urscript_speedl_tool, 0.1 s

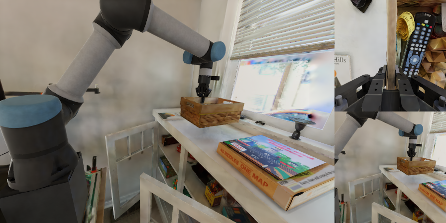R 233 113 731, 1 100 0, 39 0 -92, 12. Camera 303, 2 27 96, 100 -6 0

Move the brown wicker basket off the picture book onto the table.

speedl(in_tool([0.002, -0.040, 0.143, 0.00, 0.00, 0.00]), a=5)
rq_move(254)
